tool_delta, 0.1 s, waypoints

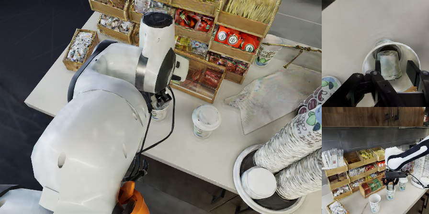R -20 731 419, -3 100 -2, -52 0 85, 45. Camera 848, 0 88 47, 100 0 0

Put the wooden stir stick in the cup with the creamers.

R500500472500496498501
